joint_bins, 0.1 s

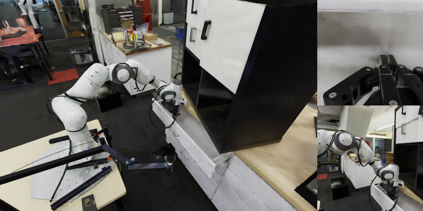R joints 16 55 -19 -85 24 137 -12, 703 -3 14, 0 0 -100, 2 100 0, 8. Camera 92 -775 919, 40 67 -62, 86 -51 -1

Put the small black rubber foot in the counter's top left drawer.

128 128 128 128 128 128 128 0
